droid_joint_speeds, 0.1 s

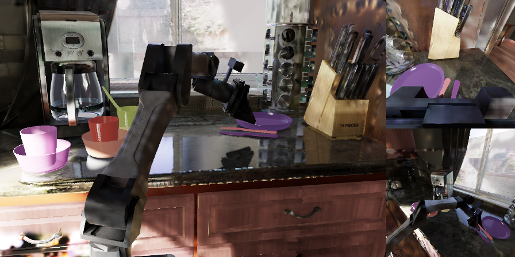R joints -24 146 138 -42 59 48, 488 -355 51, -4 -92 -39, -100 6 -4, 40. Camera -456 -73 298, 96 -11 -27, -12 -99 0

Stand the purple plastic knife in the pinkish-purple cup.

[-0.04, 0.04, -0.03, -0.04, -0.04, 0.02, 0.46]
